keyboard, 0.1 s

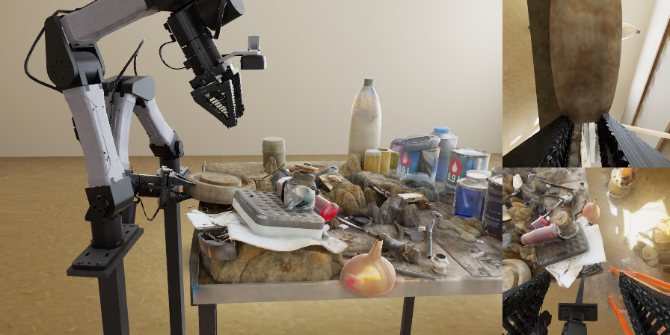R -31 139 803, 46 89 -3, -11 2 -99, 94. L -150 396 1131, 96 16 23, 14 -98 10, 29. Camera 442, 0 28 96, 100 -1 0

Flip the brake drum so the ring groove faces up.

L> a1 f5 x29
